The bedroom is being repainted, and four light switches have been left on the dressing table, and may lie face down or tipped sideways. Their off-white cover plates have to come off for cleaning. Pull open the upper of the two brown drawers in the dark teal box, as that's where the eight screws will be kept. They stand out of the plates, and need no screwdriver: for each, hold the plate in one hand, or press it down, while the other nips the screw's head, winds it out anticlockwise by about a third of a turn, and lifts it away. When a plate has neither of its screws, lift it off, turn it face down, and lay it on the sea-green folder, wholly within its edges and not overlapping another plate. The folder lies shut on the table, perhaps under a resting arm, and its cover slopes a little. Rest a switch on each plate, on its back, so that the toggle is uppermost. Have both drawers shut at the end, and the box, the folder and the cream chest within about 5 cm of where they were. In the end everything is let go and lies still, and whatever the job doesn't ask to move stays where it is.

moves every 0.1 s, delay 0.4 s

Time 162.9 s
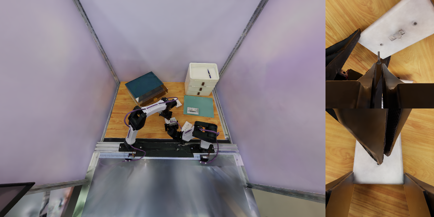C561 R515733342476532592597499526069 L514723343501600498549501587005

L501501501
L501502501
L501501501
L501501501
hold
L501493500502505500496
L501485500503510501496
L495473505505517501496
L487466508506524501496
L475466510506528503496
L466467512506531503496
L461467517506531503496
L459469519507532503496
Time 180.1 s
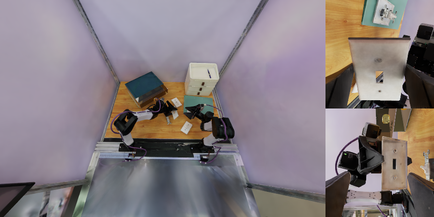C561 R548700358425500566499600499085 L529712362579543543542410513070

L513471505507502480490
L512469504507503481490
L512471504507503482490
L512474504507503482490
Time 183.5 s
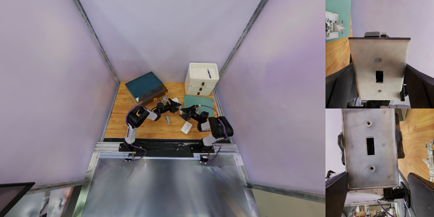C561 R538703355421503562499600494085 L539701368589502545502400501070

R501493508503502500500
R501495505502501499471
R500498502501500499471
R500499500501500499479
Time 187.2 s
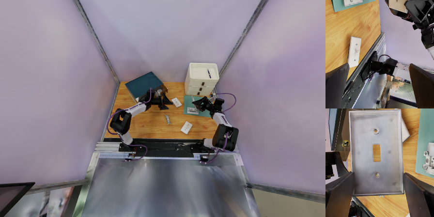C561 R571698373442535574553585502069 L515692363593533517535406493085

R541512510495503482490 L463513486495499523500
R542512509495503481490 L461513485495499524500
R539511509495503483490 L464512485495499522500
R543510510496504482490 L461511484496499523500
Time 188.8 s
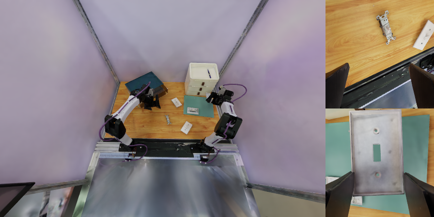C561 R615709388494563578597523489069 L482695359546586523589455488085

R509529505501502490490 L467516485497498522500
R508526505502502492490 L470518485497498521500
R505526502500501495490 L476522484495498520500
R502522502 L481525482494498518500
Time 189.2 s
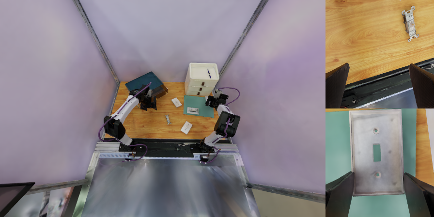C561 R617720387504565576599509486069 L475696357532591524595470488085

R502518502 L484525482494498517500
R501517501 L485525483493498515500
R499519499 L486524486493497514500
R499518498 L487522487493496511500
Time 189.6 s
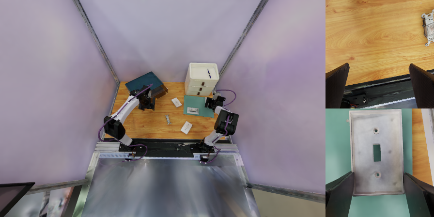C561 R618726388510563577599502485069 L470698358519594528598484488085

R498519498 L488521487492496509500
R498520498 L489519487492496507500
R498520497 L491517488492496506500
R498518497 L491517488492496506500
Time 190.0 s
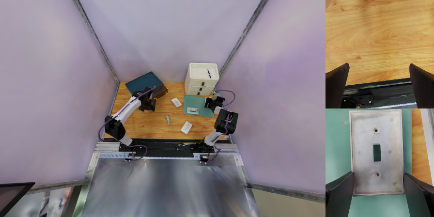C561 R619727389511561578599501485069 L469701357510595529599493486085

R498515497 L491517488492496506500
R498512497 L492516488493497506500
R498513497 L493510489494498504500
R498513497 L496504492497499502500
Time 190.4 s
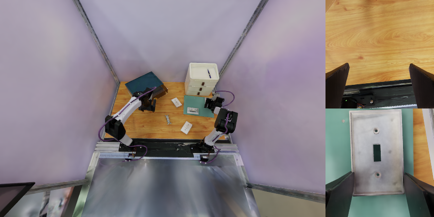C561 R619730389511562578599501485069 L468702356508595529599496487085

R498512497 L498500496
R498509497 L499499498
R499503498
hold
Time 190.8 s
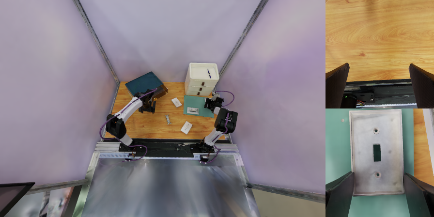C561 R619731389511562578599501485069 L466706354503597524599499490085

hold
hold
R500501499500500500517
R500500499500500500517
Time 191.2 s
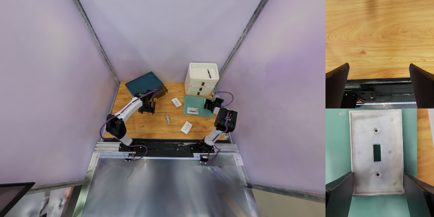C561 R619733389511563577599501485069 L466706353502597523600500490085

R500500499500500500515
hold
R500496499
R500492499
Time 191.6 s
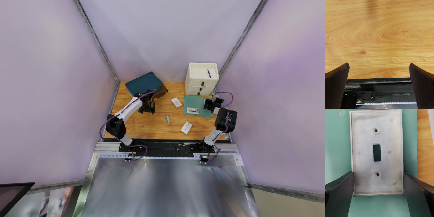C561 R619733389511563577599501485083 L466706353502597523600500490085

R500487499
R500482499
R500476499
R501471501
R498462503
R495455504503499499500
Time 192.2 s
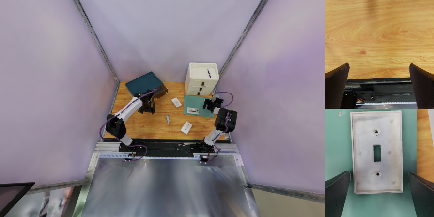C561 R618733388511563577599501485085 L466706353502597523600500490085

R482459499503497499500
R469466494502496500500
R466475492501496500500
R462486486500497500465
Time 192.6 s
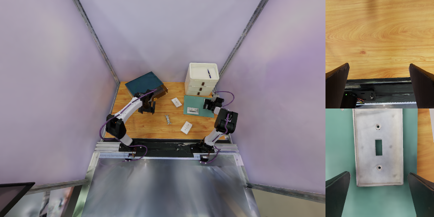C561 R617729386510565575599501485085 L466706353503597523600500490085

R461494481499498501465
R461497480498499502475
R460493482499499502500
R461491484500499501500
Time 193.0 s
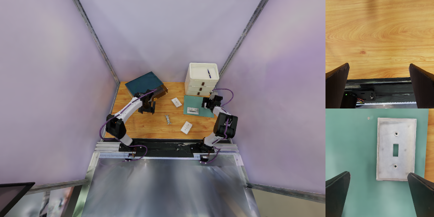C561 R609721386506563577600500492080 L466706353503597523600500490085

R462493483
R461494482500500501500
R462494482500500501500
R464494482500501501500
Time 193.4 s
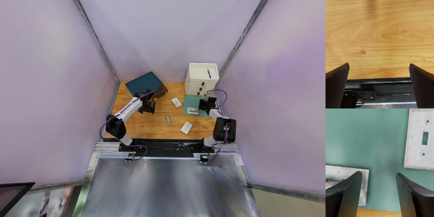C561 R594721381501565576600500499050 L466706353503597523600500490085

R464494482499501501500
R464495482499501501500
R465496482499501501500
R465497481499502501500
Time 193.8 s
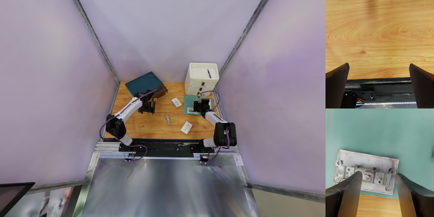C561 R581721376497565576600499504050 L466706353503597523600500490085

R465497481499502501500
R466496483499502501500
R466496483499502501500
R466495483499503501500
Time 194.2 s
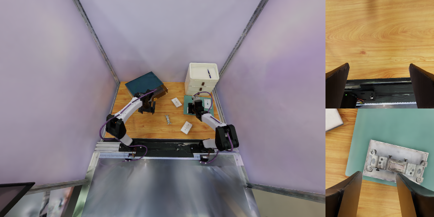C561 R565721371493566575599499510050 L466706353503597524600500490085

R466493485500503501500
R465492487500503501500
R464491490501503501500
R463490492501503501500
